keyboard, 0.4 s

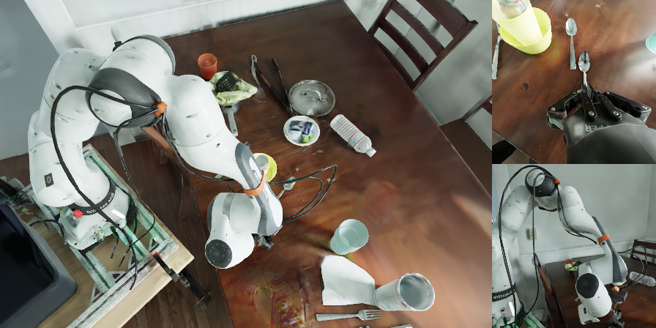R 72 1049 303, 36 84 42, 75 1 -66, 11. Camera 1066, 1 89 46, 100 -2 0

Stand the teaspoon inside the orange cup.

> a3 r43 w1 x11
